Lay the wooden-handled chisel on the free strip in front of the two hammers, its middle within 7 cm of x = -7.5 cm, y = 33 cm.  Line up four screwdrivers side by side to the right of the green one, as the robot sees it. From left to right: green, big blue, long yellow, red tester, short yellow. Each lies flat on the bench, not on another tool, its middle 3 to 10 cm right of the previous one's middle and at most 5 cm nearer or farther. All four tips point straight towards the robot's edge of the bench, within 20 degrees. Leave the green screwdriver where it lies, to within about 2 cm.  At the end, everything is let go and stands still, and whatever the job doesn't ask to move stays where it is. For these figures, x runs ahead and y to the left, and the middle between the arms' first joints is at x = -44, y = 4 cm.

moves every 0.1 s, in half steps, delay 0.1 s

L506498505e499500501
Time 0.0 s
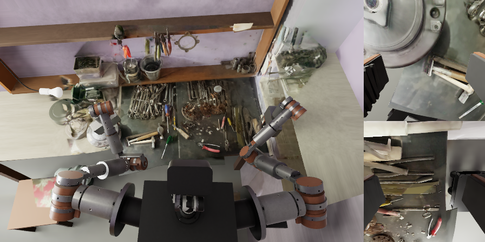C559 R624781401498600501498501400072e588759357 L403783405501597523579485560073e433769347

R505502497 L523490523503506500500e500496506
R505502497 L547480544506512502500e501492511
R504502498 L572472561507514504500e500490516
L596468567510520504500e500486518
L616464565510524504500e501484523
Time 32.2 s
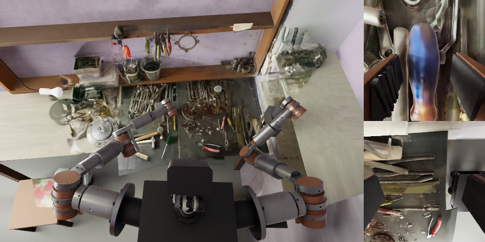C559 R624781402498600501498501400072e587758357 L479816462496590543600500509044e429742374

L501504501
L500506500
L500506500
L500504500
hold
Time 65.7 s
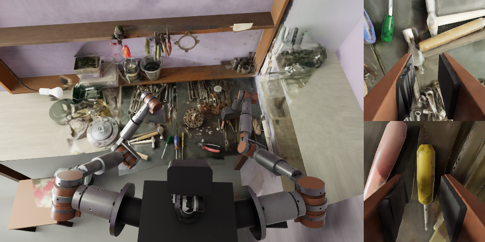C559 R585819439500600500596500527029e584751361 L462789413500600501400500504021e424760362

R501504499
R500504500
R500506500
R500506500
R500506500
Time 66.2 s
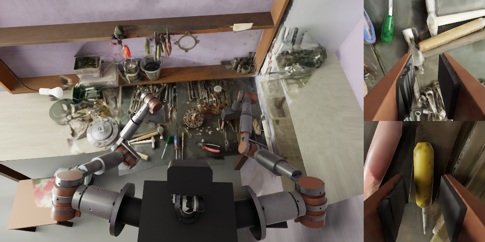C559 R585821439500600500596500527029e585752361 L462789413500600501400500504021e424760362

R500504500e514506502
Re516506500
R503502500
hold
hold
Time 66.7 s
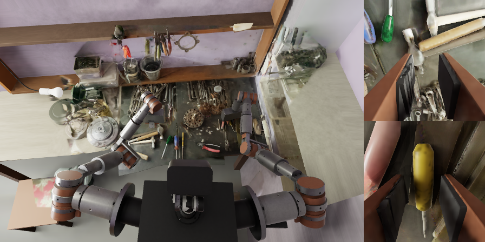C559 R585821439500600501596500527029e587753361 L462789413500600501400500504021e424760362

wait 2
R500500500500500500471
R500500500500500500471
R500500500500500500482
R500500500500500500482
R501500499500500500482
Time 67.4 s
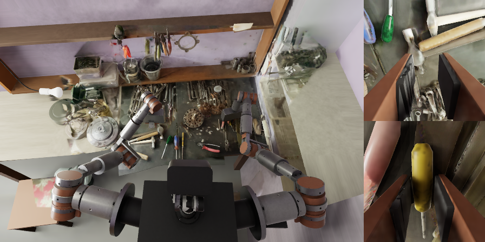C559 R585821439500600501596500527019e587753361 L462789413500600501400500504021e424760362

R500488500
R500476500
R500472500
R501472501
R499472501
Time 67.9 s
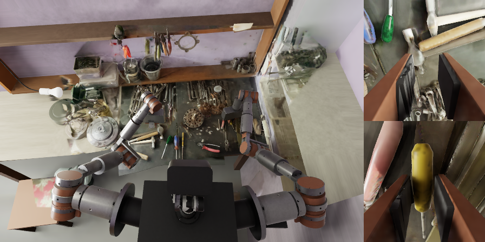C559 R586816439500600500597500526019e586752362 L462789413500600501400500504021e424760362

R499484501
hold
hold
hold
R493500499e500500500
R474498496500504500490e496502496
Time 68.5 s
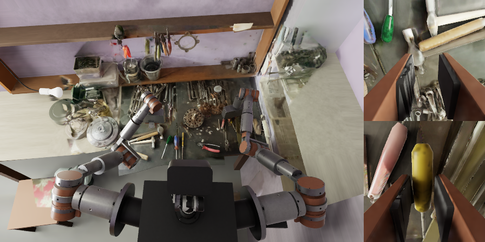C559 R585814439500600500596500527019e585752361 L462789413500600501400500504021e424760362

R451496492501508501490e491504492
R428496487501508501490e485506487
R411498477503510500490e482508484
R397498468503512500490e480512480
R390500456500512500490e480510480
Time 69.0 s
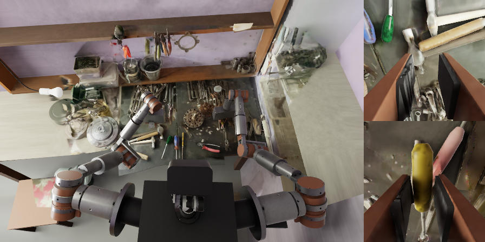C559 R564813434499600503599500516019e582753358 L462789413500600501400500504021e424760362

R388502446500512500490e479510479
R390504440500512500490e480510477
R398506434499510501490e482510478
R409506430497510500490e485510478
R424508432499510499490e486508482
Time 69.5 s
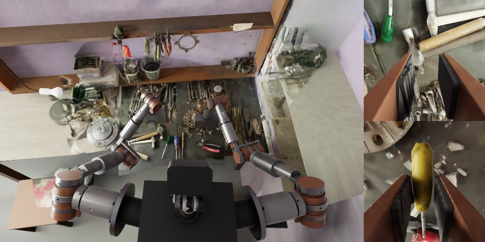C559 R536814417499600501600501503019e578756352 L462789413500600501400500504021e424760362

R439508443499506499490e491508484
R458508454499504499490e491504489
R476504473e495504493
R492500491e497500497
hold
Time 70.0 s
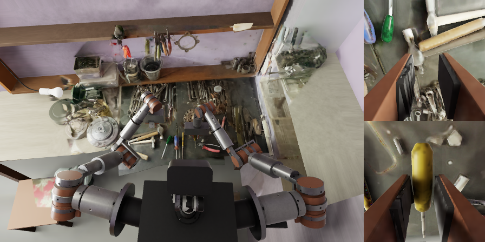C559 R526815407500600500600500499019e576757349 L462789413500600501400500504021e424760362

hold
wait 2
R500506500
R501510501
R503510503
R503510503e515496513
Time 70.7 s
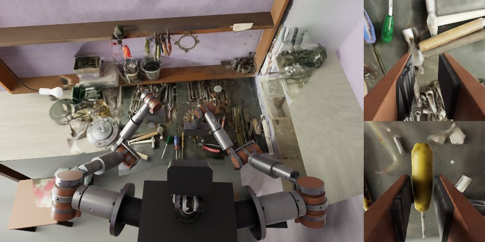C559 R526816407499600500600501499019e576758350 L462789413500600501400500504021e424760362

R501508501e518496516
R504508504
R501508501
R501506499
R501506499
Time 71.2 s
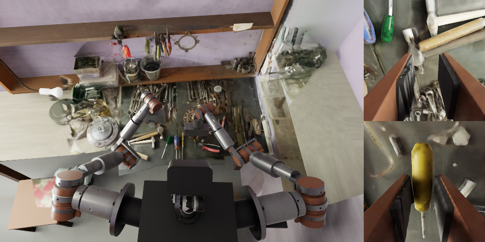C559 R526819407500600500600500500019e578757351 L462789413500600501400500504021e424760362

R500506500e512494511
R500504500e514494515
R503504503
R501504501
R500504500
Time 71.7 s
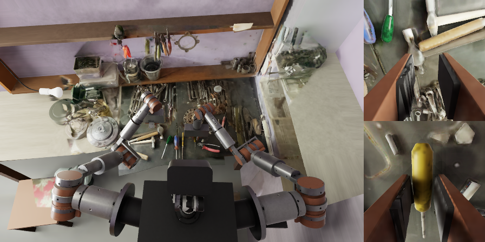C559 R526820407500600500600500500019e580757352 L462789413500600501400500504021e424760362

R500504500
R500504500
R500504500e509494511
R500506500e512494513
R503504503
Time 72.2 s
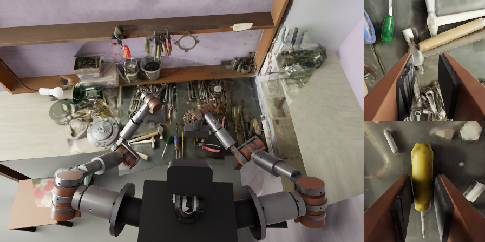C559 R526822407499600500600501500019e581757353 L462789413500600501400500504021e424760362

R501504501
hold
hold
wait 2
R500500500500502500514
R500500500500500500509
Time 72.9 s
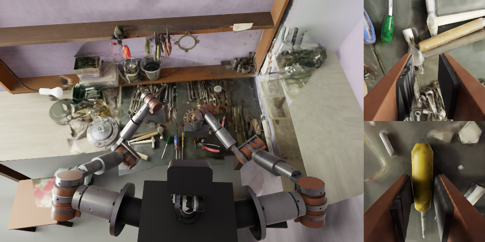C559 R526822407500600500600500499026e582757353 L462789413500600501400500504021e424760362

hold
hold
hold
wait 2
R500488500
R500476500
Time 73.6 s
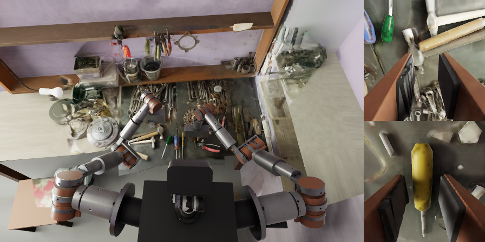C559 R526821407500600500600500499028e582756354 L462789413500600501400500503021e424760362

R499472501
R499472501
R500472503
R500484503
Re506494508
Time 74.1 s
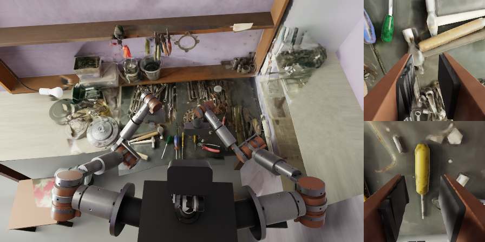C559 R526815407500600500600500500028e582755355 L462789413500600501400500503021e424760362

Re507496507
hold
hold
hold
R503498505500502500500e499498501
R511492526501506501500e497496503
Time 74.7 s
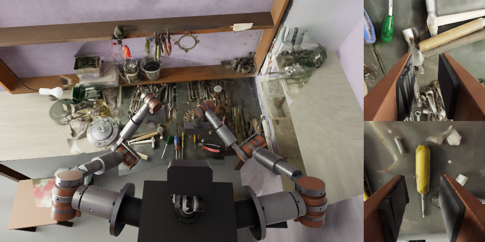C559 R526814408500600500600500499028e582754356 L462789413500600501400500503021e424760362

R523486552504508504500e496492507
R538482571506512502500e495488509
R554480580506516502500e492484512
R567482584504518504500e495482514
R581488580503518503500e495480517
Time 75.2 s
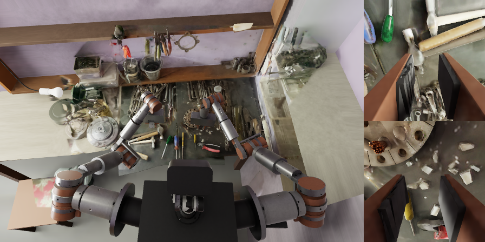C559 R539810427497600505599503487028e581751359 L462789413500600501400500503021e424760362

R591494570501516499500e495478517
R594502557499516499500e497478519
R593510543496514502500e498480517
R587516526494512500500e500482516
R573518514493510499500e504484514
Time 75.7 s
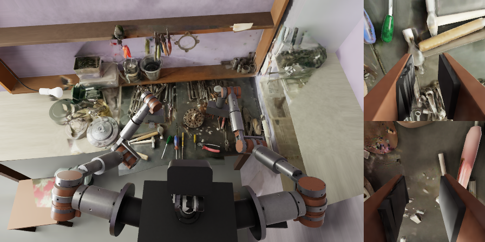C559 R565812442499600504596502473028e580746363 L462789413500600501400500503021e424760362

R558516506494506500500e504484514
R543512500494504500500e501490508
R523508499e502492507
R508504499e501498501
hold
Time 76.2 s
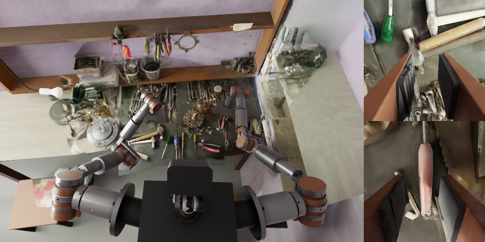C559 R574815442500600500595500470028e581743365 L462789413500600501400500503021e424760362

hold
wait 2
R500504500
R503510500
R504510498
R503510497
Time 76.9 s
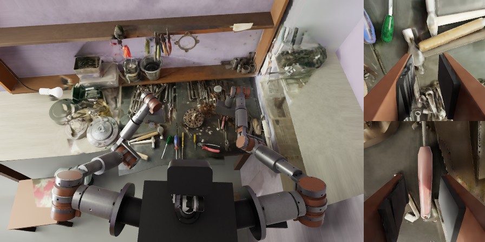C559 R574816442500600500595500470028e581743365 L462789413500600501400500503021e424760362

R503510500
R500508500
R500506500e514508502
R500506500e517508502
R504508501
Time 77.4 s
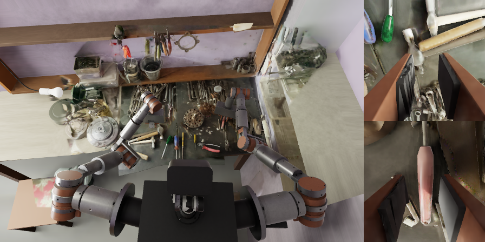C559 R575818442500600500596501471028e583745365 L462789413500600501400500503021e424760362

R500506500
R500504500
R501506499
R501506499
R500504500
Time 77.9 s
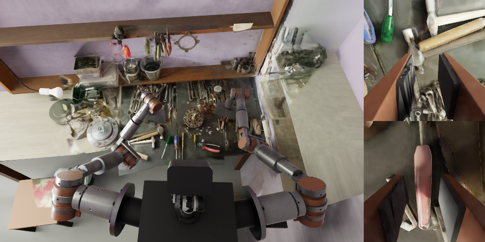C559 R575819442500600500596500471028e584745365 L462789413500600501400500503021e424760362

R500504500
R500506500
R500506500e513506501
R500504500e514506502
R503504500
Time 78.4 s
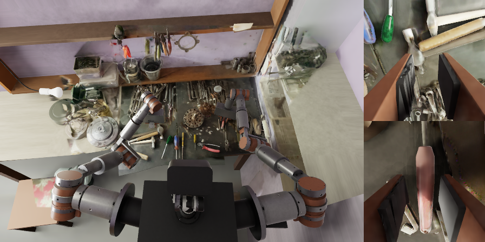C559 R575821442500600500596501471028e585746365 L462789413500600501400500503021e424760362

R500504500
hold
hold
hold
hold
R500500500500498500472
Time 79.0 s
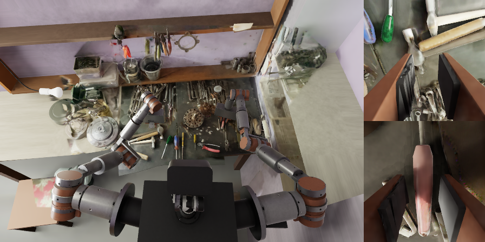C559 R575821442500600500596500471028e586746365 L462789413500600501400500503021e424760362

R500500500500498500472
R500500500500500500482
R500500500500500500482
R500500500500500500482
R500488500
R500476500
R500474500
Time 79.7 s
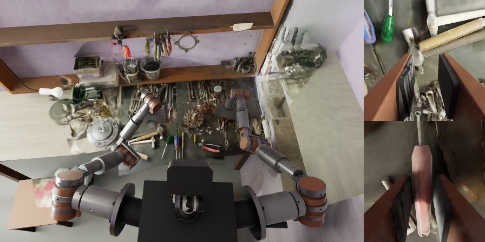C559 R575820442500600500595500470018e586746365 L462789413500600501400500503021e424760362

R500474500
R500482500
R499482501
R499476501
R499472501
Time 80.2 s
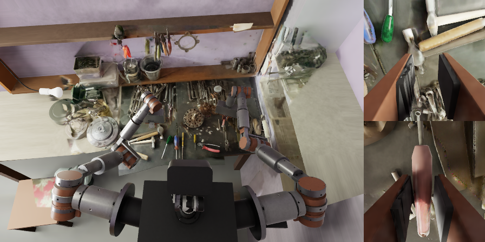C559 R575813442500600500595500470018e585745365 L462789413500600501400500503021e424760362

R500472500e507498504
R501482501e510502504
R503494503500452500490
R500500500500406500490
R503500500500400500490
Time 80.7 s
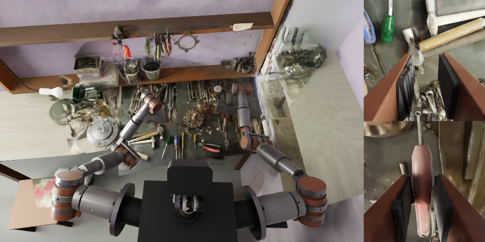C559 R574809442499600500600501508018e588745366 L462789413500600501400500503021e424760362

R503500500500398500490
R504500501501398499490
R504500501501400499490
R501500501500398500490
R501500501500398500490
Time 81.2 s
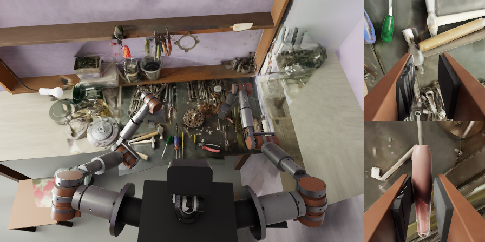C559 R574809442499600500544500590018e594747367 L462789413500600501400500503021e424760362

R504500501501448499490
R504500501501494499490
hold
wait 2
R496500499500496500490e499498501
R483502493497486500490e493498499
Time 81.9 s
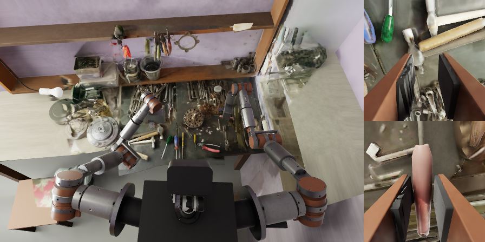C559 R575809442500600501522500598018e596747368 L462789413500600501400500503021e424760362

R466504484497474500490e486500495
R449504476499464501490e481506491
R436508470499456501490e475506489
R428508463496446502490e469504486
R419508455496438502490e467502486
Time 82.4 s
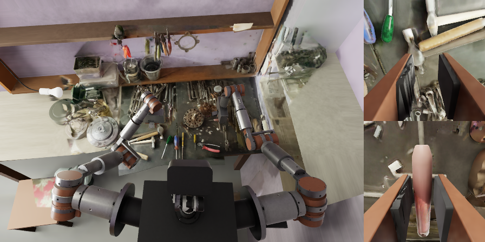C559 R561811435500600498483502599018e591747366 L462789413500600501400500503021e424760362

R413506450497436503490e465506482
R413506444496432504490e463504481
R411506440496430504490e463502481
R413504439497430503490e462502480
R417502437497430503490e463500478
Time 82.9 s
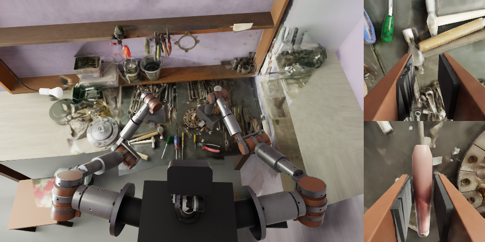C559 R537812420499600494426503567018e582748361 L462789413500600501400500503021e424760362

R424500438496434504490e468500479
R433498440496438504490e469502481
R439498446499444504490e473502482
R449498452499454504490e478502483
R461498460497462503490e482500487
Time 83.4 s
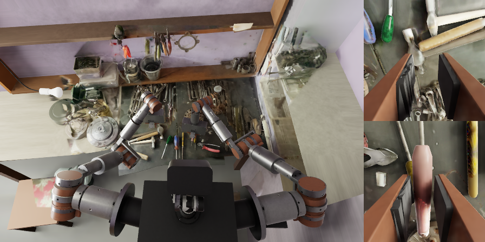C559 R520812405500600491401501516018e574748356 L462789413500600501400500503021e424760362

R470500471499472501490e487498491
R482500484501484501490e493500493
R494498495501494501490e497502497
hold
hold
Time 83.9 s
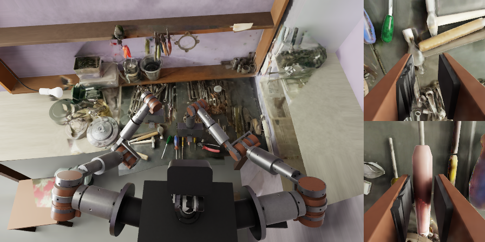C559 R516812401500600491400500502018e572749354 L462789413500600501400500503021e424760362

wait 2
R501508501506500500490
R503514503513500501490
R503516503514500499490
R503514500510500498490
R501510499e517504507
